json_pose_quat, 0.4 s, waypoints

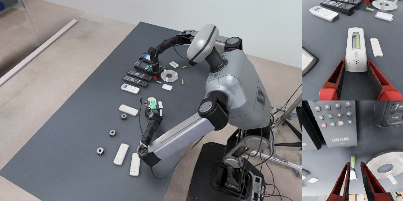R 452 -263 36, -16 2 -99, -16 -99 0, 21. L 369 23 13, 38 -67 -64, -87 -49 -1, 49. Camera 25 835 1167, 26 -59 -76, -91 -40 0
{"right": {"position": [0.452, -0.263, 0.036], "rotation": [0.005, -0.993, 0.080, 0.083], "gripper": 0.021}, "left": {"position": [0.369, 0.023, 0.013], "rotation": [0.214, 0.779, -0.459, 0.368], "gripper": 0.049}}

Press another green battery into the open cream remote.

{"right": {"position": [0.456, -0.258, 0.016], "rotation": [0.008, -0.993, 0.080, 0.087], "gripper": 0.022}, "left": {"position": [0.370, 0.027, 0.012], "rotation": [0.210, 0.782, -0.459, 0.367], "gripper": 0.005}}
